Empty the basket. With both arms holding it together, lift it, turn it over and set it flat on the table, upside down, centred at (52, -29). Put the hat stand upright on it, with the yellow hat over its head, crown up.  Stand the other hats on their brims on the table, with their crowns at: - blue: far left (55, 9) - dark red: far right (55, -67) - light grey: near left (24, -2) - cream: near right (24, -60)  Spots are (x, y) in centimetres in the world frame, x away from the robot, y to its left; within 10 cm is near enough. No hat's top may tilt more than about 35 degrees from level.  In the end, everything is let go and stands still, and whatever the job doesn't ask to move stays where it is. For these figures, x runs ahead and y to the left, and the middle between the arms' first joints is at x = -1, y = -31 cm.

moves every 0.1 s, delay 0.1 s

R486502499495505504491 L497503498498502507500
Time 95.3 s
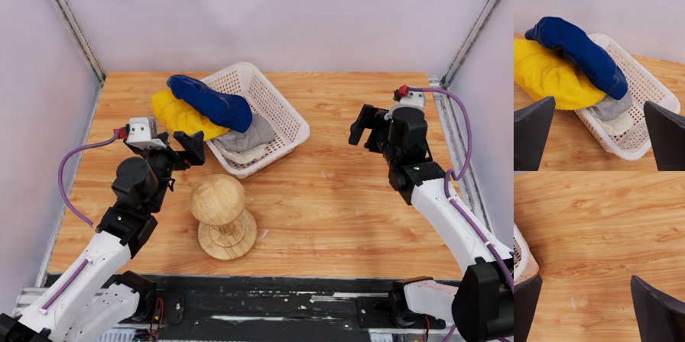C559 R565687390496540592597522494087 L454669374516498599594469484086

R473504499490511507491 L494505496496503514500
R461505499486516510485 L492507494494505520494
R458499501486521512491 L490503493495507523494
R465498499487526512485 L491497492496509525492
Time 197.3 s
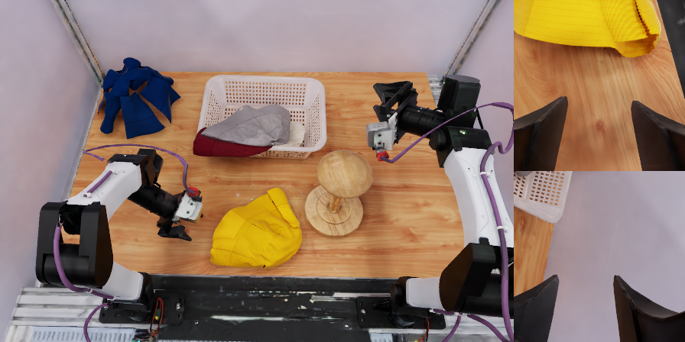C559 R562663393429534561480406529054 L456720338573565481472504404062

L491470509502478486500
L494471511502478485505
L495473511501478484505
L497476513500477482505
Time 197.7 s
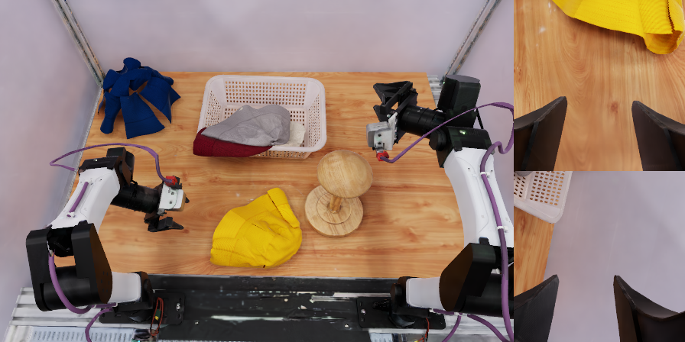C559 R562663393429534561480406529054 L451712344581558504494515401064

L498478517500477481500
L500483518505484484500
L501486518510490486500
L502490518516497490500
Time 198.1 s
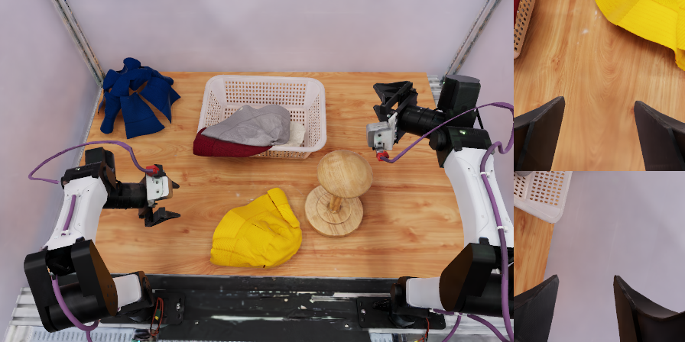C559 R562663393429534561480406529054 L448705350585547525515523404067

L502492519520500493500
L503493520523503496500
L503494521525504498500
L503495523527504499500
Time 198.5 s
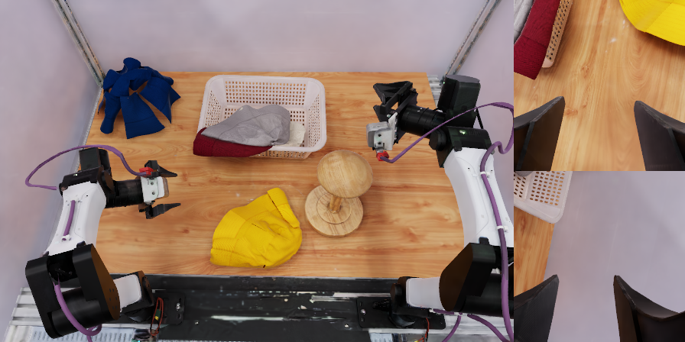C559 R562663393429534561480406529054 L447702356586539534518540410067

L503496524528503500500
L504496525529503501500
L504494526530503502500
L504492527529503502500
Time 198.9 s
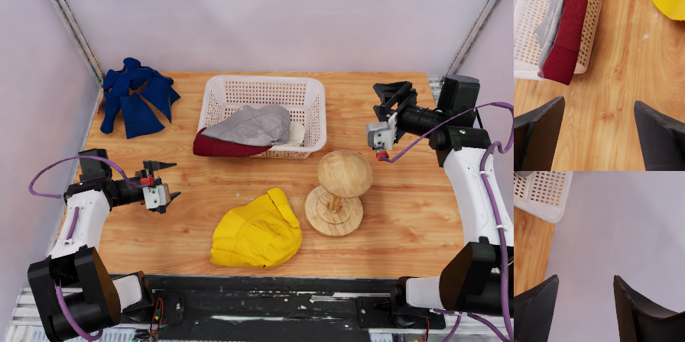C559 R562663393429534561480406529054 L446701365585530543514566426067

L504492527528503502500
L506493526528503503500
L506495525528502503500
L507499523527502504500
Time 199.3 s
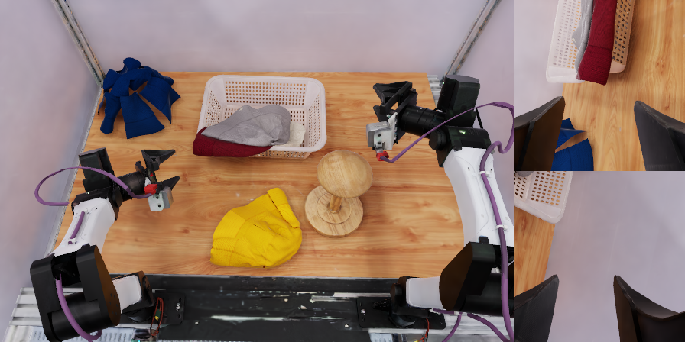C559 R562663393429534561480406529054 L445699373584522549509584447067

L506500521528501505500
L507503517527502507500
L507506512525502508500
L506506508521502508500
